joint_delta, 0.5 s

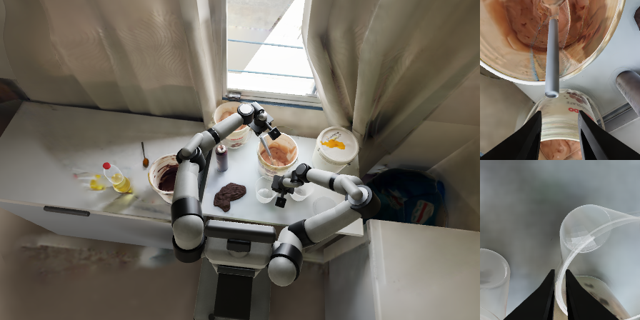R joints 41 143 47 -135 -7 -24 -33, 338 -159 103, 1 15 -99, 14 98 15, 10. L joints -71 8 -57 -63 -19 -1 -85, 552 -42 263, 2 -7 -100, -73 68 -6, 31. Camera -164 -1 1346, 46 3 -89, 11 -99 2

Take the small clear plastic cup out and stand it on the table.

R499500498500500500501517 L517464495534486516510501
